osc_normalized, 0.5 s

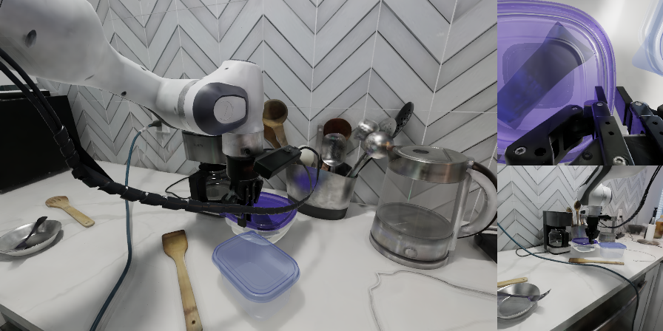R 650 -143 72, -3 0 -100, -100 3 3, 16. Camera 242 -422 400, 78 51 -36, 53 -84 -3

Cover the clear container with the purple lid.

[-0.001, 0.001, -0.053, 0.000, 0.000, 0.000, 1.00]
